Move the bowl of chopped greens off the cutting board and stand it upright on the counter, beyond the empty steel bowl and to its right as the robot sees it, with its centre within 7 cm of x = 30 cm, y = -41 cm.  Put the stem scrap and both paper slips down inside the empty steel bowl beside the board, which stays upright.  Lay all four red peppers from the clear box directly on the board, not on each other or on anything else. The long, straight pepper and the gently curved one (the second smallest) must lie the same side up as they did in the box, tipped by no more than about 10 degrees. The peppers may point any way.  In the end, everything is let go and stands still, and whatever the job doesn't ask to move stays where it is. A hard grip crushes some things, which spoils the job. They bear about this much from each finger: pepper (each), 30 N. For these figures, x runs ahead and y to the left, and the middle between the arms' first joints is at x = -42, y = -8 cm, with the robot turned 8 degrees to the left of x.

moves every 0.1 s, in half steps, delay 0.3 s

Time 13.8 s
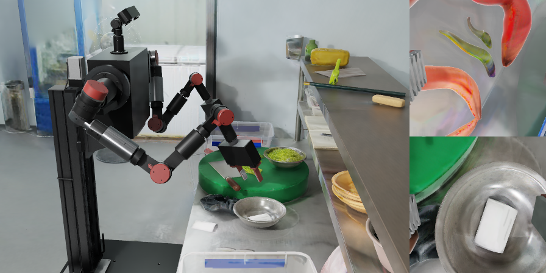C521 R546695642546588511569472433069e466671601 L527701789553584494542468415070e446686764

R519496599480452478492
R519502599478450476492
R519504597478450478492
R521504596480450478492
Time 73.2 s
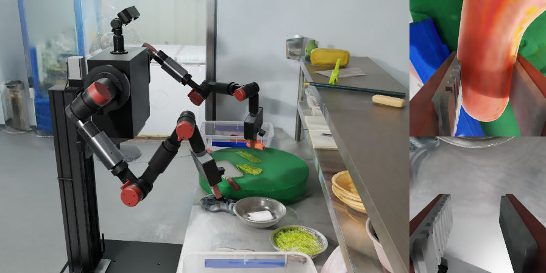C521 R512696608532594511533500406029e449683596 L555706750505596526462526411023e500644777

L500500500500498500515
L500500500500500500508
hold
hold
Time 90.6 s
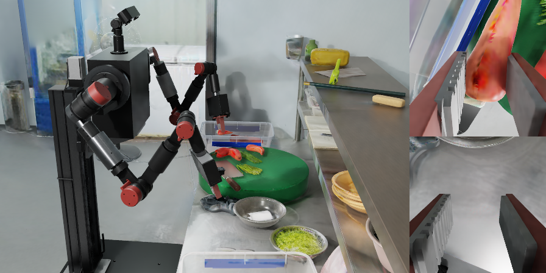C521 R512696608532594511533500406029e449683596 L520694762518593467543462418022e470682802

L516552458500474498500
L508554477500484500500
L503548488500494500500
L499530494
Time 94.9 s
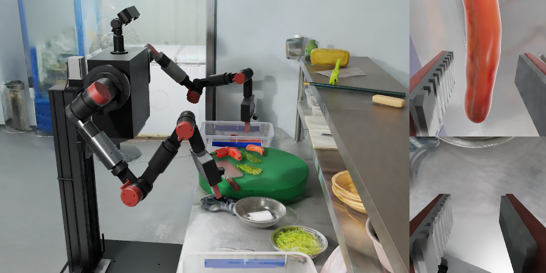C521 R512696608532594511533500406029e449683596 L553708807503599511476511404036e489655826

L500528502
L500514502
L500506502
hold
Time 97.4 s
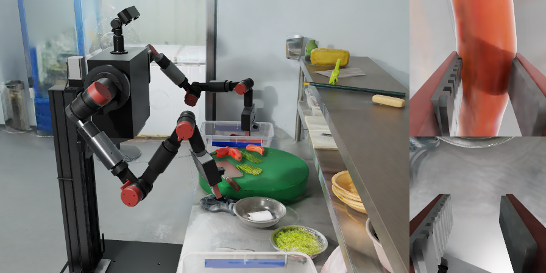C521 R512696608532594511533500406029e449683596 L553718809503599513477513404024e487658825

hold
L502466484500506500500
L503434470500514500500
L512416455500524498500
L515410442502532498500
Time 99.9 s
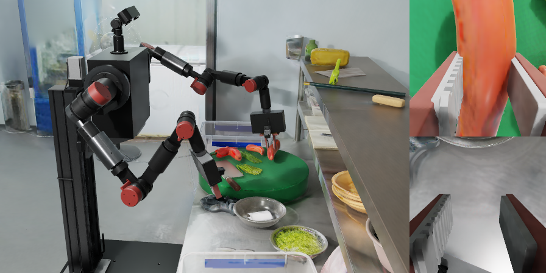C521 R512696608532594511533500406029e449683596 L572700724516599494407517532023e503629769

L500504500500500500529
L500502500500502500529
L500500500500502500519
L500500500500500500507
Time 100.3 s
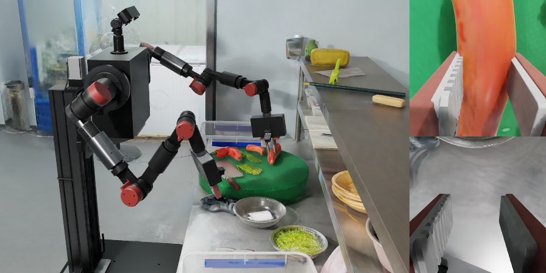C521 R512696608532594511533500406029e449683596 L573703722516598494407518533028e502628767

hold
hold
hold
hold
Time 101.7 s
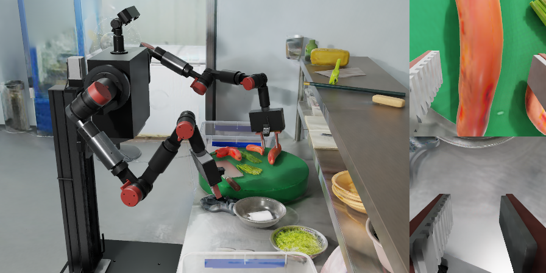C521 R512696608532594511533500406029e449683596 L571694723516598494407518532051e503630772

L431484603492448503500e475584579
L428492605492446503500
L428494607492446503500
L428494605492446503500
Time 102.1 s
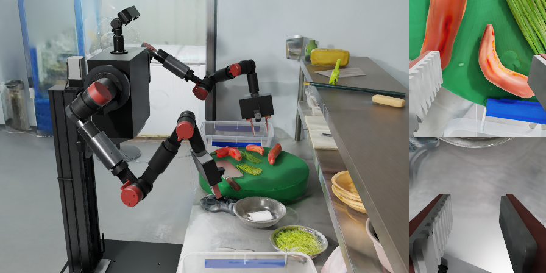C521 R512696608532594511533500406029e449683596 L559684738518598494402518503051e502641788

L428492605492446503500
L431492601492448503500
L433492595492452503500
L450496569494466503500
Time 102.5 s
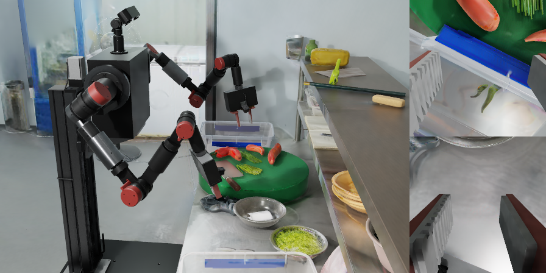C521 R512696608532594511533500406029e449683596 L543682761518598495409515460051e495655803

L468498545498478500500e483508534
L486498521500488500500e494498525
L497500506
hold
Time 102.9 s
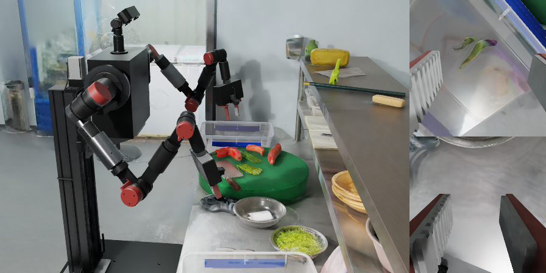C521 R512696608532594511533500406029e449683596 L531680779519598496427511433051e489663810

hold
hold
hold
hold
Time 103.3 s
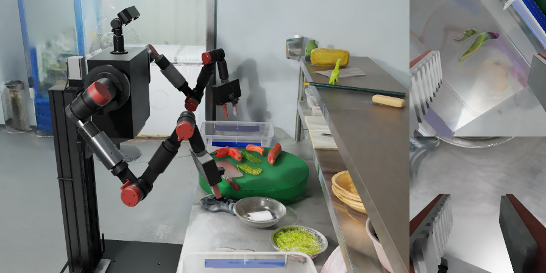C521 R512696608532594511533500406029e449683596 L530680781519598496429511431051e488663813

hold
hold
hold
hold
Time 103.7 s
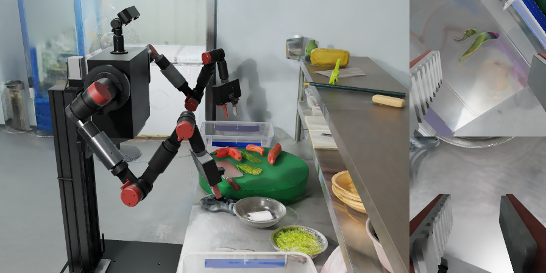C521 R512696608532594511533500406029e449683596 L530680781519598497429511431051e488663813

hold
hold
hold
hold
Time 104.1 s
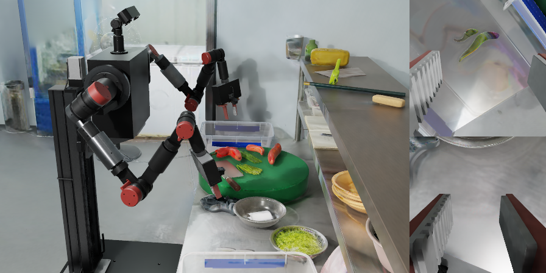C521 R512696608532594511533500406029e449683596 L530680781519598497429511431051e488663813

done
